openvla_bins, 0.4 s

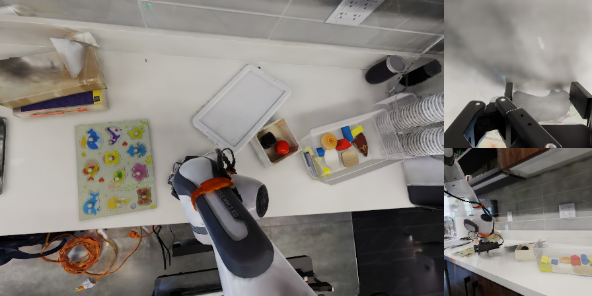R -155 85 667, -70 -8 71, -33 92 -22, 63. Camera 700, 17 -16 -97

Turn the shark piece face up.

128 128 128 128 127 129 85
